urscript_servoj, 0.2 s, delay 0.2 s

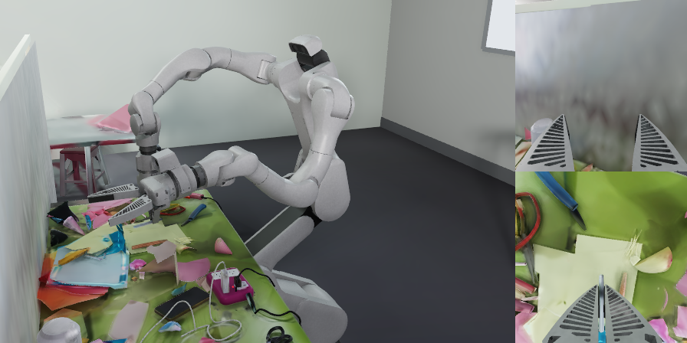R joints 37 0 -144 -55 3 54 37, 394 -38 76, 0 1 -100, -16 99 1, 8. L joints 55 2 -14 -116 -3 48 -1, 610 391 328, 98 19 -11, 20 -98 8, 119. Base. Camera 741 1530 821, -40 -85 -34, -91 42 0
servoj([0.6441, -0.0058, -2.5103, -0.9620, 0.0568, 0.9465, 0.6382]) # right
rq_move(239) # right
servoj([0.9627, 0.0304, -0.2501, -2.0320, -0.0577, 0.8309, -0.0101]) # left
rq_move(3) # left
set_base([0.000, 0.000, 0.0000])

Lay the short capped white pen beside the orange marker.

servoj([0.5460, 0.0412, -2.5145, -0.8285, 0.1782, 0.9026, 0.7469]) # right
rq_move(255) # right
